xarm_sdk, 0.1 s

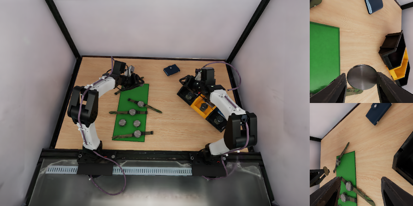R 393 -171 181, 60 52 -61, -7 -72 -69, 52. L 418 86 131, 34 -70 -63, -2 -67 74, 39. Camera -203 19 972, 50 -2 -87, 1 -100 3
right.set_servo_cartesian([393.0, -170.9, 181.2, -131.4, -23.5, -30.1])
right.set_gripper_position(478)
left.set_servo_cartesian([418.3, 85.8, 130.6, 130.5, -14.0, 14.1])
left.set_gripper_position(351)

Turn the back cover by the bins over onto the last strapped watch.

right.set_servo_cartesian([390.5, -203.3, 142.5, -152.1, -12.4, -37.9])
right.set_gripper_position(476)
left.set_servo_cartesian([429.1, 143.8, 104.2, 154.5, -18.3, -0.9])
left.set_gripper_position(300)
